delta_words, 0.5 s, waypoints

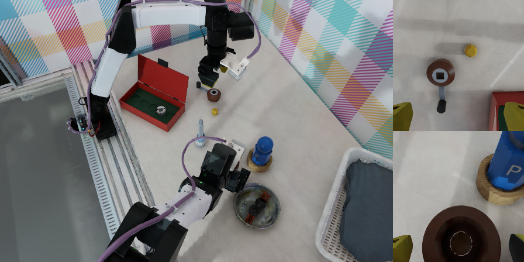R 97 785 402, 37 67 65, 87 0 -49, 78. L 68 705 681, 7 100 -4, -54 0 -84, 73. Camera 865, 0 83 56, 100 0 0

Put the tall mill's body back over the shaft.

R right 0 tipaway 0 open 1 L left 9 down 79 away 47 tipnear 3 cw 2 tipright 4 open 1
